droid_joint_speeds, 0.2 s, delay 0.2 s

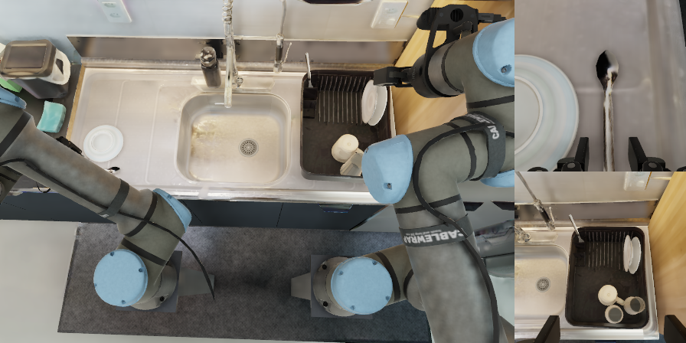R joints -73 -55 -112 -77 84 16, 380 -315 598, 46 1 -89, 0 -100 -1, 88. L joints -26 -134 -110 -48 77 -205, 373 580 30, 2 -47 -88, -100 -3 -1, 37. Camera -13 -42 1204, 31 2 -95, 3 -100 -1

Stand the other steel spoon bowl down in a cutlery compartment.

[0.00, 0.00, 0.00, 0.00, 0.00, 0.00, 0.00, 0.01, -0.05, 0.03, -0.05, -0.02, 0.02, 0.57]
